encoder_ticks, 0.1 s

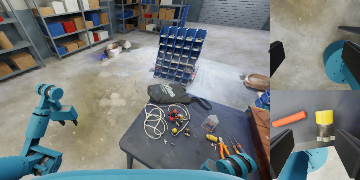R joints 91 -98 71 123 -9 -127 -124, 195 -375 76, 0 0 -100, -67 -74 0, 50. L joints -116 -88 106 -107 -12 129 -21, 478 415 181, 5 -2 -100, 0 -100 2, 72. Torso joints 197. Base. Camera 59 2 823, 75 0 -66, 0 -100 0
3084,931,2852,3452,1942,603,638,50,725,1049,3251,826,1912,3512,1805,72,197,0,0,2048

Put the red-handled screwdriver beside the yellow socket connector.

3106,916,2854,3452,1941,586,651,50,725,1049,3251,826,1912,3512,1805,72,197,0,0,2050
